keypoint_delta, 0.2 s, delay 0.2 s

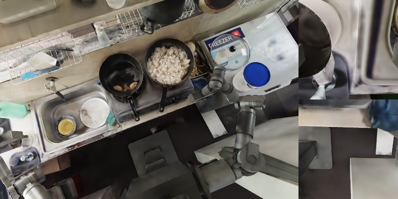R 311 1029 224, -1 100 1, 93 0 38, 80. L -850 1085 -39, 0 100 0, 93 0 37, 70. Camera 1353, 0 98 20, 100 0 0

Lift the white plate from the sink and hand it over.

R500500500500500500500500500 L568504532507498512504504497
